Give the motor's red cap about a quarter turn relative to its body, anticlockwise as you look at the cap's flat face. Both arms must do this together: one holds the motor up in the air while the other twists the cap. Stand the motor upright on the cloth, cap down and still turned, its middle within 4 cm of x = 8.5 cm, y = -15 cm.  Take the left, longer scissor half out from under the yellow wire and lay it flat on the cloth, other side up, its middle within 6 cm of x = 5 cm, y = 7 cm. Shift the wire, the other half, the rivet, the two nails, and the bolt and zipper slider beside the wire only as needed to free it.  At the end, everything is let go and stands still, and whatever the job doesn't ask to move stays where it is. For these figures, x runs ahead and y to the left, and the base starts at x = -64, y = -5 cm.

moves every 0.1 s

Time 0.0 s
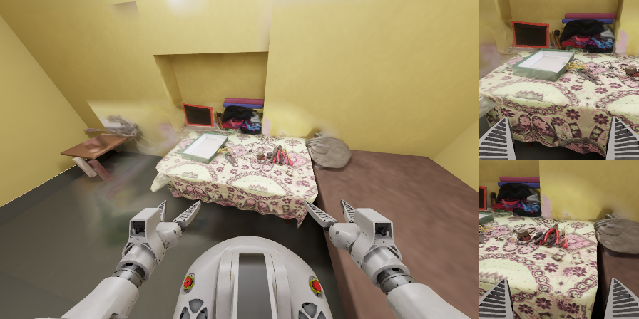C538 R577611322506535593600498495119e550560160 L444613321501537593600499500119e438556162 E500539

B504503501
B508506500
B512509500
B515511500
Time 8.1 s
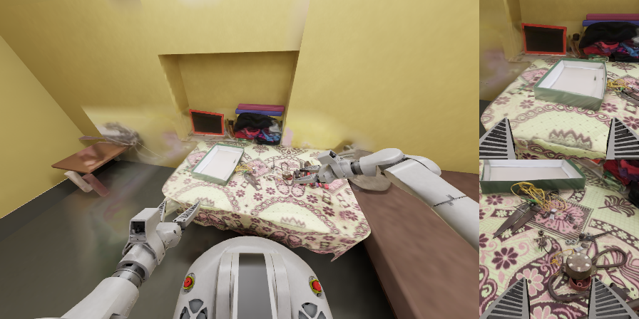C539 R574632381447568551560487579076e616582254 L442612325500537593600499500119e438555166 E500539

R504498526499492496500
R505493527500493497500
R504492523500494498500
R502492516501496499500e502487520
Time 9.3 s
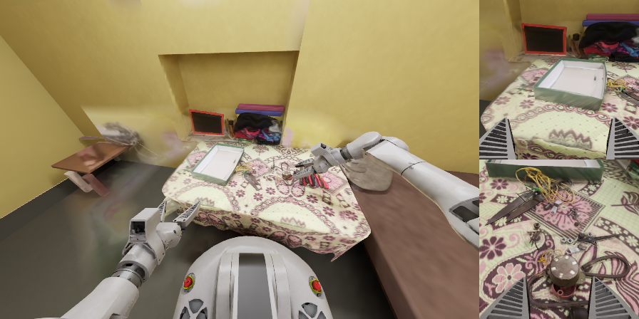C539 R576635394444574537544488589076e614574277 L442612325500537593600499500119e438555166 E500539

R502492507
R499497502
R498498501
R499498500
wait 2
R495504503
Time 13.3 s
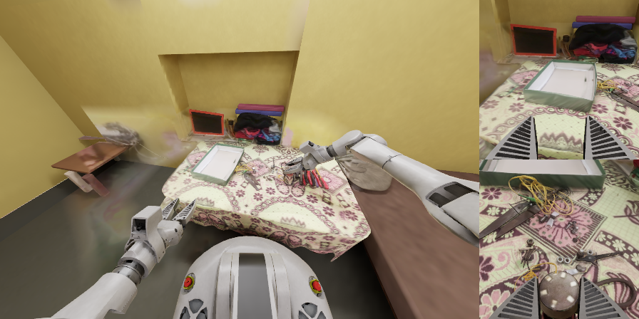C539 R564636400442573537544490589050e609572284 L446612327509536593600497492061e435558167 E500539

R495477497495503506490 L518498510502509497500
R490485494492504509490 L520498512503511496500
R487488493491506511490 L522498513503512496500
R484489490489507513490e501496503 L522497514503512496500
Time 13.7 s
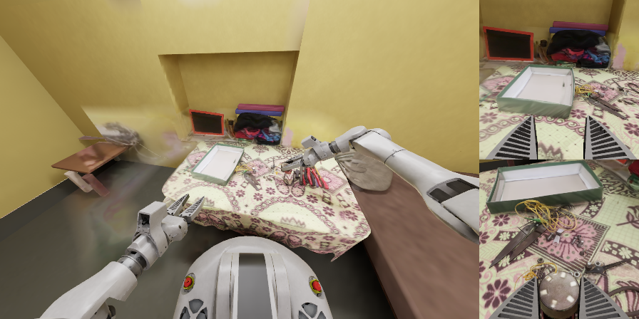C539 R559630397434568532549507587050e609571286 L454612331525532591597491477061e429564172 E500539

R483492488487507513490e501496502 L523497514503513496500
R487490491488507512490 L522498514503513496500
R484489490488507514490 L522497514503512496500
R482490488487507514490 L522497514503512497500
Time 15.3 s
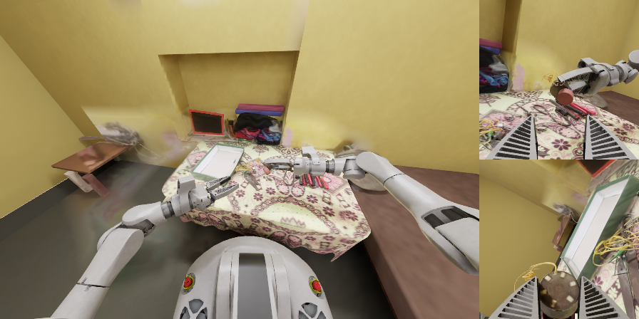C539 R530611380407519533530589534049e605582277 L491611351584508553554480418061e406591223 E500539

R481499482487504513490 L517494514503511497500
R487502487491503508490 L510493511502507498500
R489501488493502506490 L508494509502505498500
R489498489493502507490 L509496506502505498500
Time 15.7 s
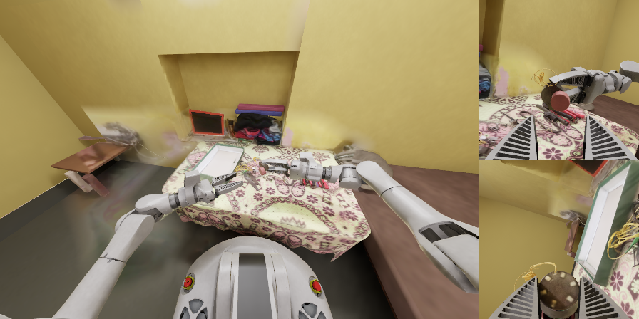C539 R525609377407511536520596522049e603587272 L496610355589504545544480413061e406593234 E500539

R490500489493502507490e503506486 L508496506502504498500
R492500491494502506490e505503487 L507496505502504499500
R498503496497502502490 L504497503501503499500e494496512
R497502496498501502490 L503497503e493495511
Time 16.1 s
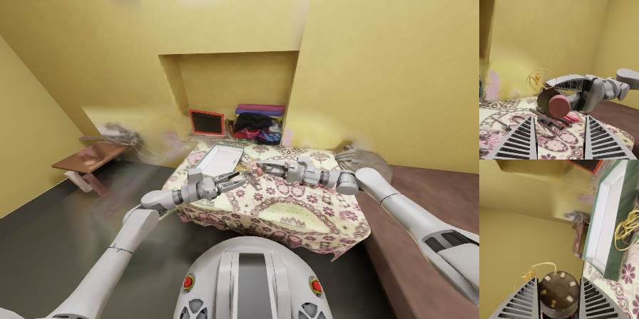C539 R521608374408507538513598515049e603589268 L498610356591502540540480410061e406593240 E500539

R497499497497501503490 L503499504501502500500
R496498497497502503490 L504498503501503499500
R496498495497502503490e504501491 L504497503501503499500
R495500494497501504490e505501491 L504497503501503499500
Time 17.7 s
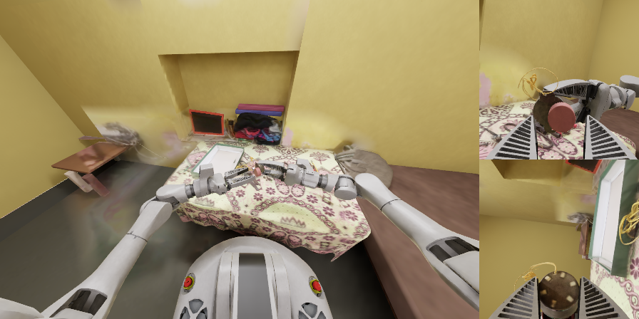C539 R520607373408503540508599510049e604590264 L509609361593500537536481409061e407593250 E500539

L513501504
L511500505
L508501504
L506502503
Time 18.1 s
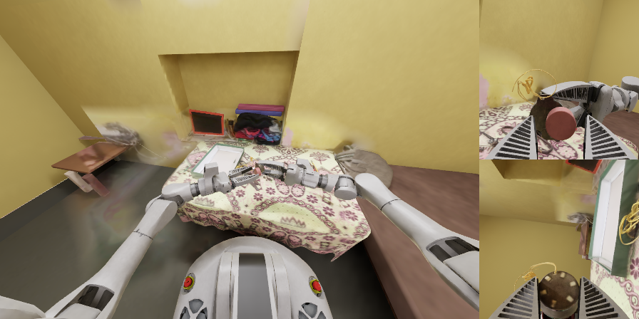C539 R520607373408503540508599510049e604590264 L513608362593499537536481409061e409594251 E500539

L505502502
L505502502
L505502502
L505502503
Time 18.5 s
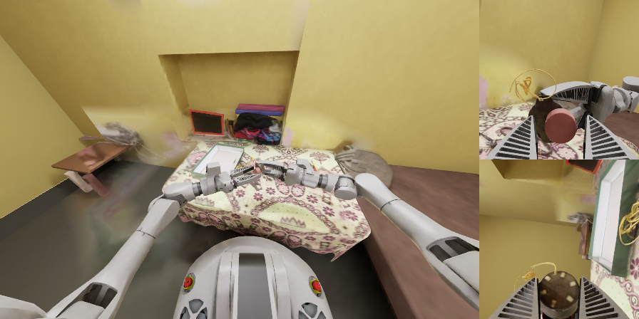C539 R520607373408503540508599510049e604590264 L515608363593499537536481409061e410595252 E500539

L505502502
L503502501500500500494
L501502500500500500494
L500501500500500501488
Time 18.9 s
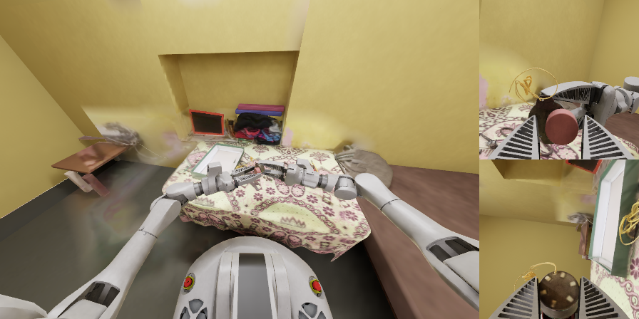C539 R520607373408503540508599510049e604590264 L516608363593499537536480409052e411595253 E500539

L501501500500500501488
L500502500500500501488
L500502500500500501488
L499502500500500500488
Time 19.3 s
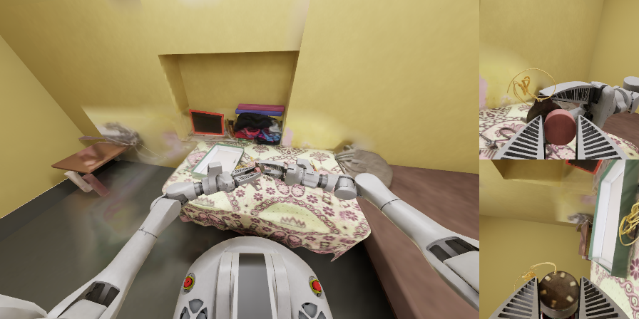C539 R520607373408503540508599510049e604590264 L516608363593499537536481409040e411595253 E500539

L499502500500500500488
L499502500500500500494
L500501501500500501494
L500501501500500501494
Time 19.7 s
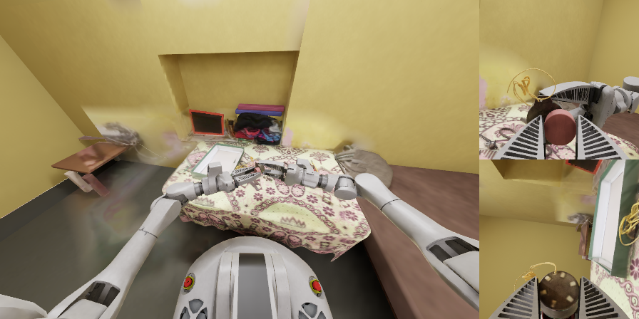C539 R520607373408503540508599510049e604590264 L516608363593499537536481409040e411595253 E500539

L499502501500500501504
L499502500
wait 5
L499501500494500498500
L499501500489500496500
L500502500480500492500
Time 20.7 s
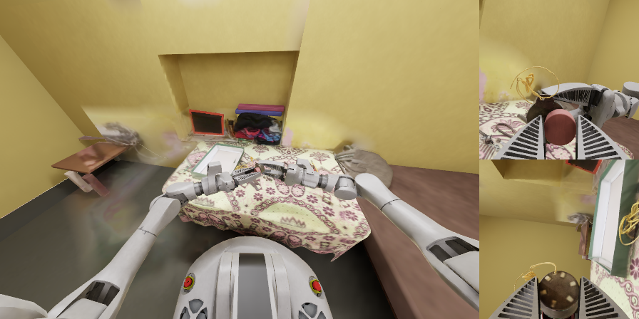C539 R520607373408503540508599510049e604590264 L516608363593499537535469412040e411595253 E500539

L500501501473500490500
L500501500467500488500
L500501500464500486500
L501501500462500485500
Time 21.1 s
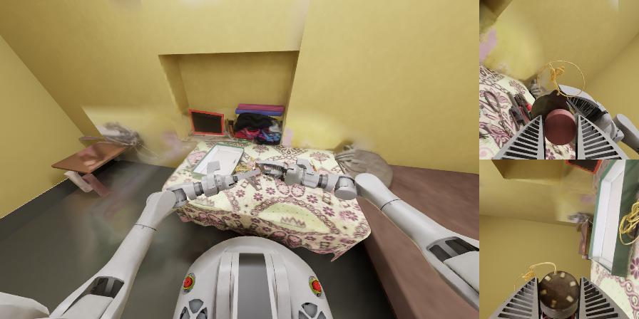C539 R520607373408503540508599510049e604590264 L516608362593501537525425438040e414597254 E500539

L501501499461500484500
L501501499462501485500
L502500499463501485500
R501500502 L503499500467500486500
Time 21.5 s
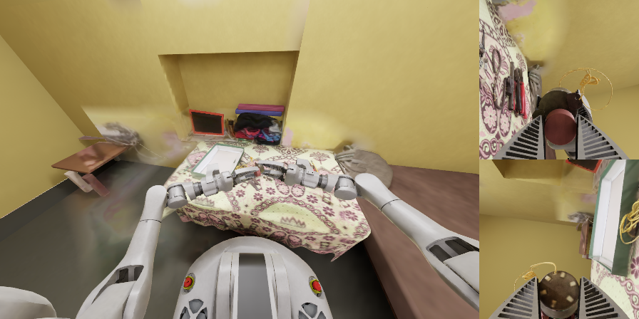C539 R519607373408503539507599510049e604590264 L517608361593502536508401485040e422600257 E500539

R501500502 L503499500468500486500
L501499499473501488500e485492505
L500499498477501490500e475488504
R498502499 L498501497485501494500e480491501
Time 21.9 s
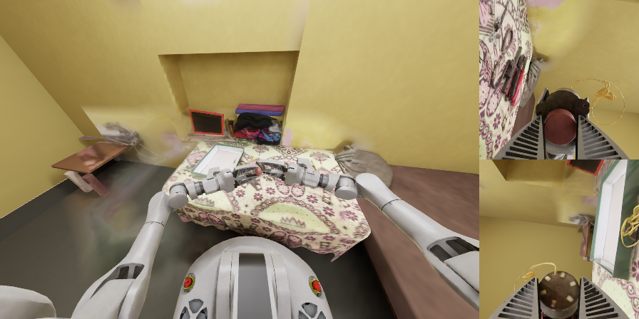C539 R520606373408502540507599511049e604590264 L517606362593501536496401514040e421599259 E500539

R497504498 L498502497495501499500
R498503499 L499500498
R499502500
R499502500
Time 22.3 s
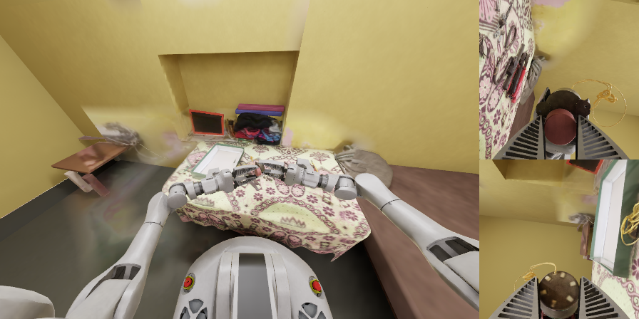C539 R520606373408502540507599510049e604590264 L517606361593502536495402519040e418598259 E500539

R499502500
R499502500
hold
L501500499500500499518
L501499499500500499518
L501499499500500500512
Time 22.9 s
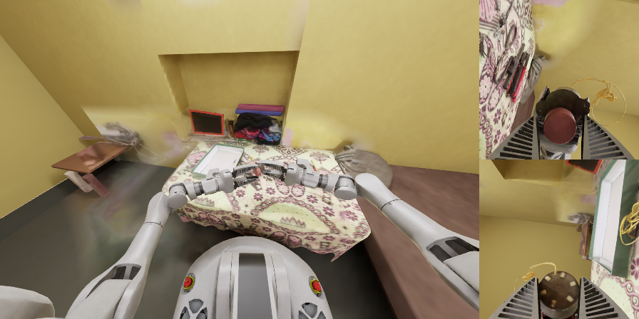C539 R520607373408503540507599510049e604590264 L517607361594502535495402518055e418598259 E500539

hold
hold
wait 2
L492500498
L485500495
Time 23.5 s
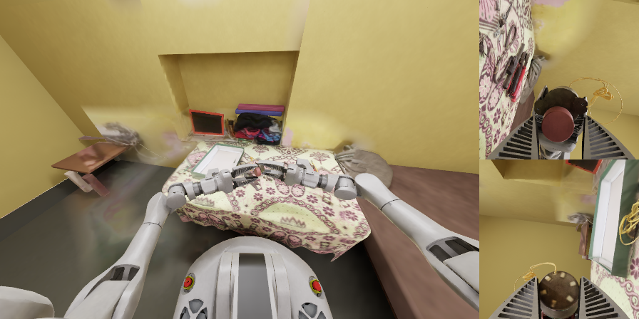C539 R520607373408503540508599510049e604590264 L515606361593502535495402519056e417598259 E500539

R503501500501499498490 L476501491
R506503500503498496490 L472502489e470484489
R511504499506497493490 L476505495498498502494e469483489
R515506499508496490490 L480507502496496504494
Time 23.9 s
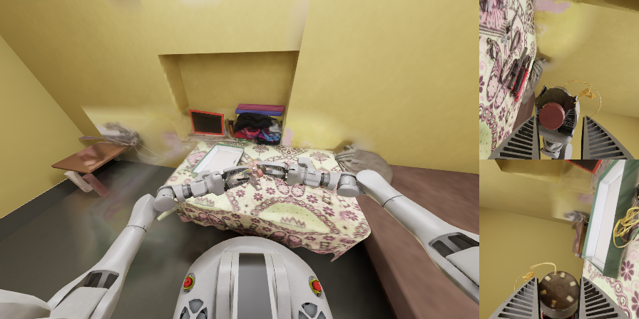C539 R522610373408508537515597517049e606588266 L506606359593503537495402520052e409593255 E500539

R518506500510495488490 L489508508494494506488
R520505500512494487490 L495509514492493507488
R521505502512494487490 L497510519490491508488
R522505502512494486490 L497511523489489509488
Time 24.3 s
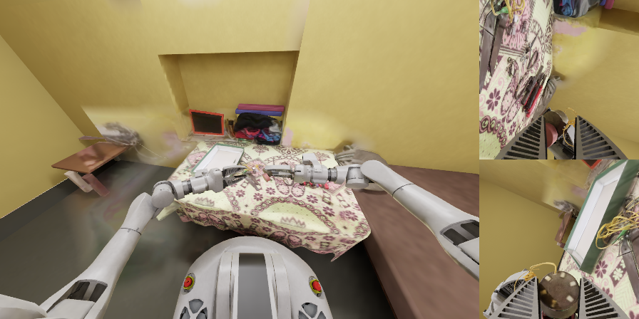C539 R530614372407521531532589533049e610582269 L504610366587518547503405532033e406592252 E500539

R522504503513494486490 L498510524489489509489
R522504502513494487490 L499509524489489508495e502501503
R521505502512494487490 L499507525489489508500
R521506501512494486490 L496506527489489509500
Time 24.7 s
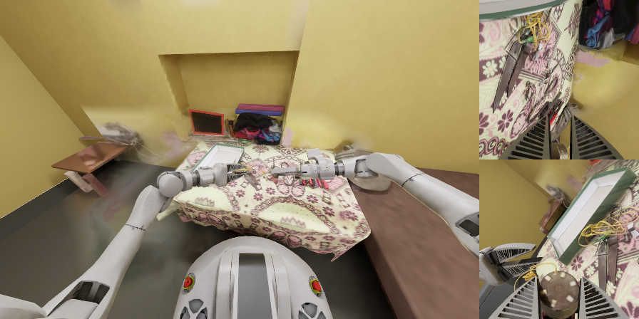C539 R539618372411535528545574550049e615576270 L504615375575538555508413549025e408593253 E500539

R521505501513494486490 L497505528490488509500
R521506501512494487490 L497504528490488509500e502494531
R521507500512494487490 L498503529490489508500e499488539
R521506500512494486490 L491503532490488510500
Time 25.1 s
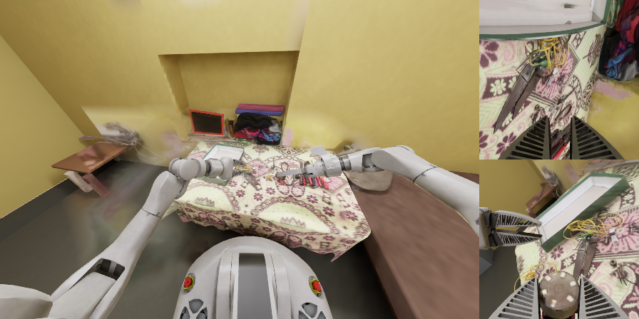C539 R547621373417548527553554566049e619572269 L504620385559557557511424564025e410590266 E500539

R521508499512493486490 L493501532490488510500
R521509499512493486490 L496499531490488508500e494461561
R521507500512494486490 L489500534491487510500
R521509499511494486490 L483496539492487511500
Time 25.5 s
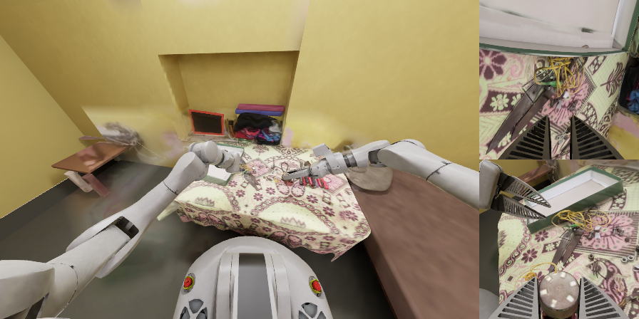C539 R556624373426560529555530578049e623567266 L505627394541574553509438578025e412578288 E500539

R522512497511494486490 L487492536493488509500
R521512497511494486490 L487489535494489507500
R521512497511494486490e506497485 L493489527496492505500
R521511498511494487490e505499484 L497489521498494504500
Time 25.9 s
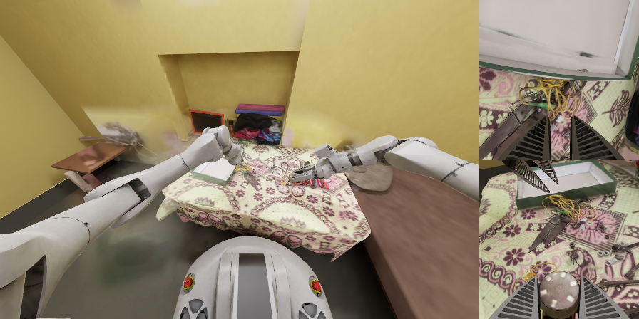C539 R565627374436569535551504586049e627564261 L502627404527582550505447585025e417561306 E500539

R516518492508494489490 L500492511499497502500
R515516494507495490490 L500493506
R512517497506497493490 L500497501e496484505
R509522497504498495490e496513491 Le495481506
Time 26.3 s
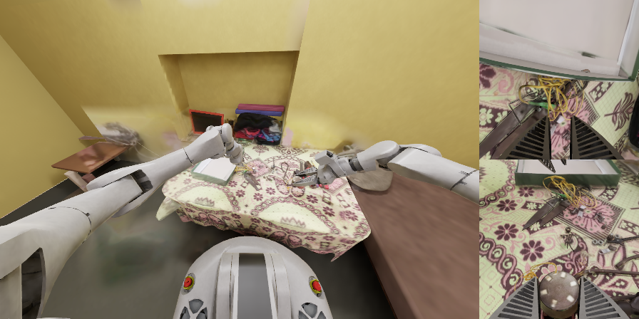C539 R571633374444573539545488588049e628563256 L503627405525584549504449586025e419556309 E500539

R505524496501499497490e492520494 L496490508
R498527492 L498493506
R498520495
R500515497 Le497489503
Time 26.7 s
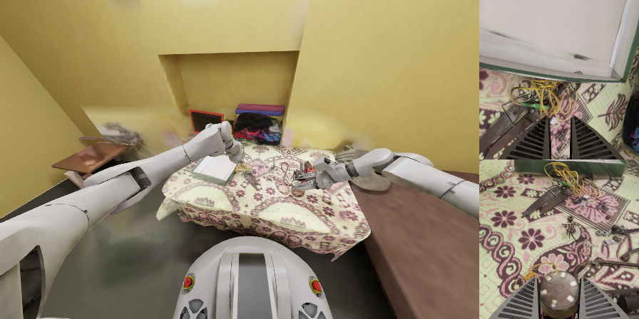C539 R571640373444574539545487589049e625569255 L503626406525583550504448585025e418554310 E500539

R501510498 Le497488503
R501509498e494511498 L497495504
R501510498e493512498
R499512496
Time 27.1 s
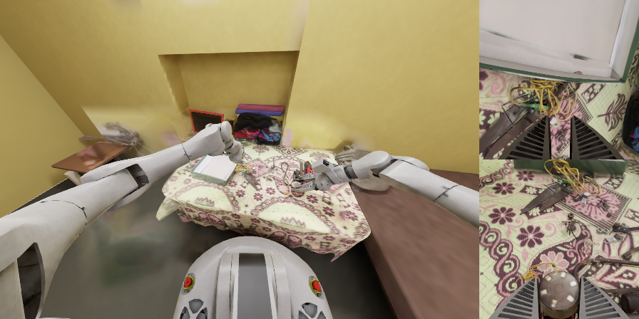C539 R571643373444573539545487589049e624572255 L502625406525583550504447585025e418552310 E500539

R501510497
R501508497
R501507497
R500508498
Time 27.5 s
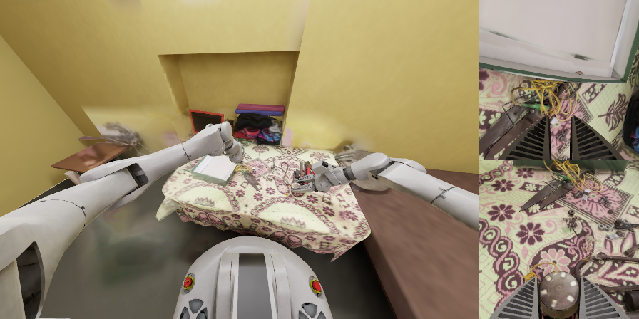C539 R571645373444574539545488589049e623573255 L502625406525583550504447585025e418552311 E500539

R501507497
R501503498500500500528
R501502499500500500528e498504499
R502502499500500500517e497504499
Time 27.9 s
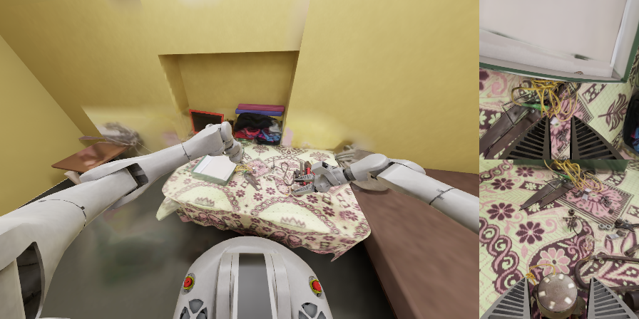C539 R571645373444573539544487589074e622574255 L502625406525583550504447585025e418552311 E500539

R501504497
R501504497
R500502498
R500502498
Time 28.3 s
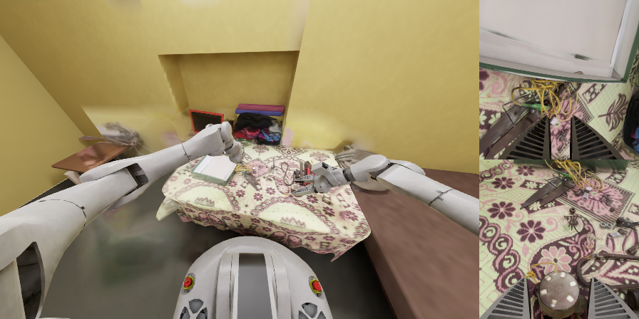C539 R571646373444573539545487589074e622574255 L502625406525583550504447585025e418552311 E500539

hold
hold
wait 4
R502491500 L501505503
R502483499 L503510506
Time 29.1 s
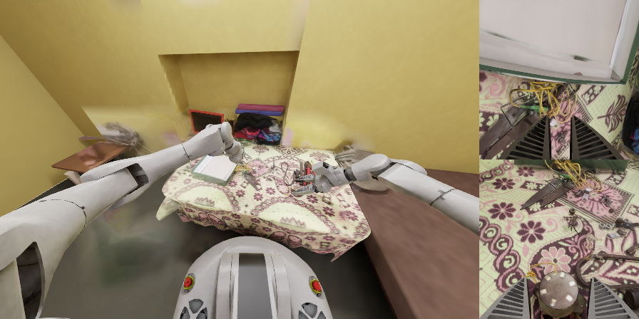C539 R571644373444573539544487589074e623574255 L502626408524583551503447585025e419552311 E500539

R502474497 L507518510
R503468495498501500500 L509524512
R503479496 L507517506
R499486498498503499500e499501501 L507515505
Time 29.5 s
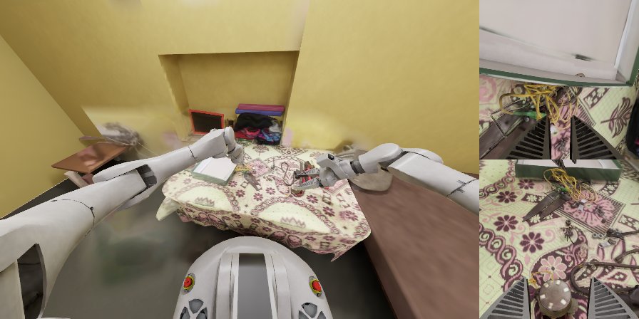C539 R572633372445574539546487588074e625569255 L504633412524583551503447585025e423554312 E500539

R495483499497505499500e497504504 L507517508
R487490500495507498495 L507518507
R484495504494510497495 L507516506
R479492511494513496490 L506514505e510511499
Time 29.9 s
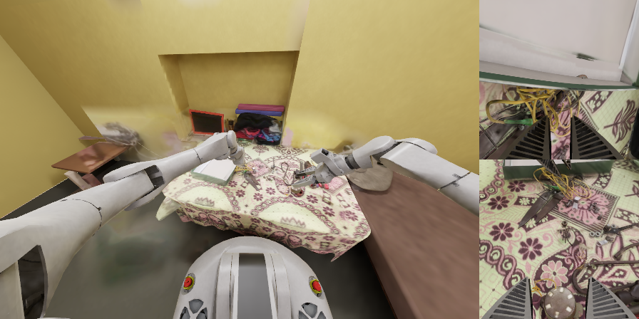C539 R568632372453579539556493583068e622571259 L506638416524583551503447585025e427556313 E500539

R474490513493515496490 L506513505e510511499
R473487514493515497490 L505511500
R476486514495513497490 L503504499
R480488512496510498490
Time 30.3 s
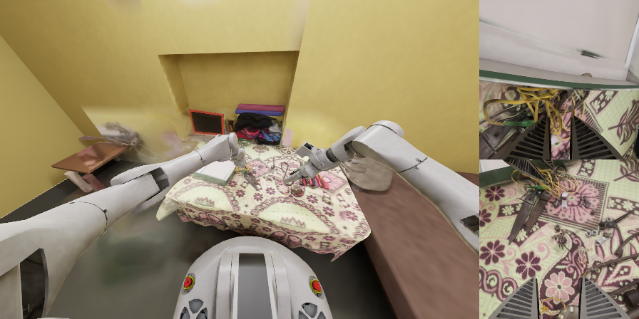C539 R559631376464585538571498571050e614574274 L507642416525583550504448585025e429558313 E500539

R484491509497508498490
R495490511498508497492
R499488512498508496500e506468524
R501488512499507497500e502475520
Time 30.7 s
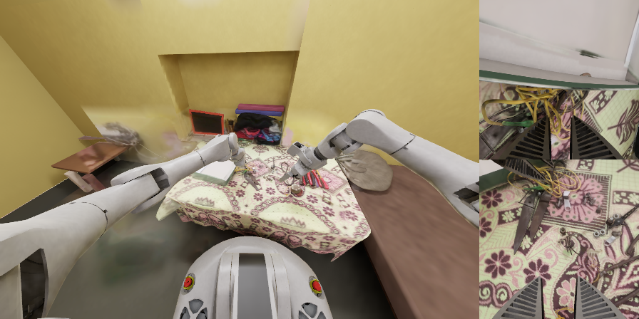C539 R554631376470588536577500564040e615566283 L507641416525583550504447585025e429558313 E500539

R502486514501505498500
R500492508
R496497501499501499500
R496499500498502499500e499490508
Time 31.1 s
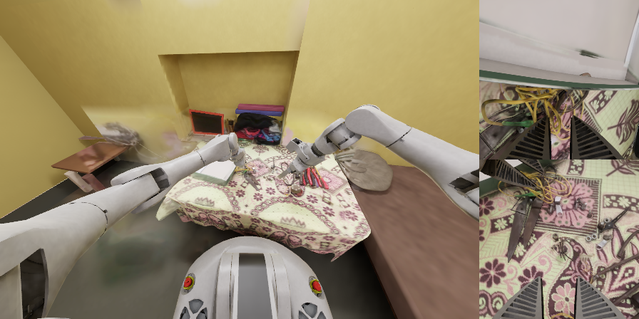C539 R554630379473589537580500561040e614563287 L507641416525583550504447585025e429558313 E500539

R496496503499503499500e498490509
R496492507500504499500
R497495504 L500500500500501500495
R498498500 L500500500500501500495
